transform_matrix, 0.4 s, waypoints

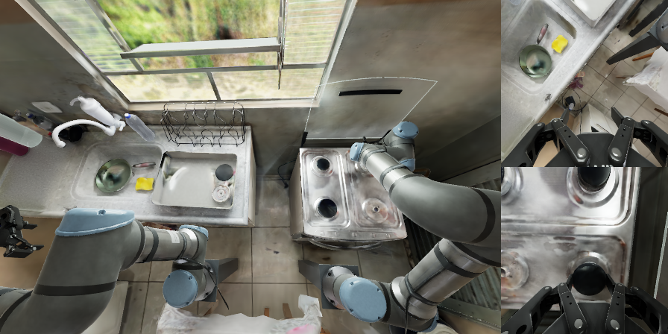R 574 -529 72, 0 0 -100, 100 2 0, 69. L 149 829 383, -1 0 -100, -77 -64 0, 88. Camera 145 -1 1083, 37 9 -93, 3 -100 -8
right matrix: -0.024 1.000 -0.004 0.574 1.000 0.024 -0.001 -0.529 -0.001 -0.004 -1.000 0.072; gripper: 0.069
left matrix: 0.643 -0.766 -0.006 0.149 -0.766 -0.643 0.000 0.829 -0.004 0.004 -1.000 0.383; gripper: 0.088

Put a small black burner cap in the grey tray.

right matrix: -0.332 0.943 0.001 0.538 0.943 0.332 -0.002 -0.369 -0.002 0.000 -1.000 0.192; gripper: 0.030
left matrix: 0.643 -0.766 -0.006 0.149 -0.766 -0.643 0.000 0.829 -0.004 0.004 -1.000 0.382
